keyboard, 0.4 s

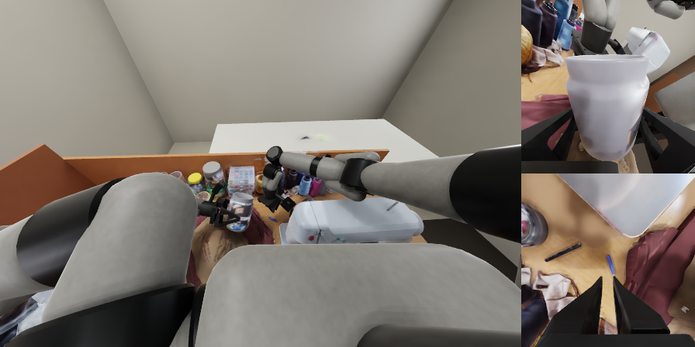R 59 577 339, 18 97 -18, -71 0 -71, 16. L -88 509 280, 97 22 -6, 9 -62 -78, 86. Base. Camera 653, 0 72 70, 100 0 0

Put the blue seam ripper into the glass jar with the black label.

R> a1 f19 s8 q1 j1 z2 L> x41
